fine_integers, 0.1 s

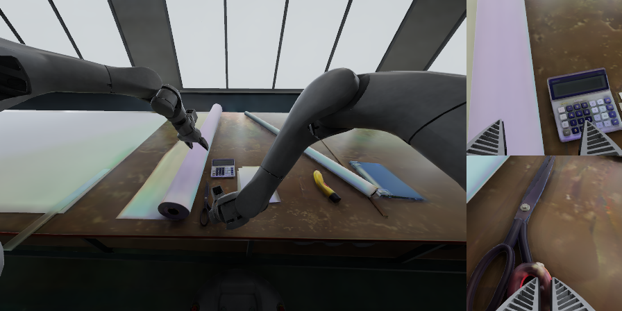R 422 107 22, 47 23 -85, 43 -90 -1, 11. L 677 218 238, 49 -9 -87, -17 -98 0, 82. Base. Camera 53 27 639, 81 0 -59, 0 -100 0
42161,10720,2192,-28350,-6344,-8048,1077,67714,21776,23816,29805,-2628,8000,8244,0,0,0

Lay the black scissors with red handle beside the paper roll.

42244,10760,2217,-28350,-6344,-8048,2968,67705,21771,23829,29797,-2638,7993,8238,0,0,0
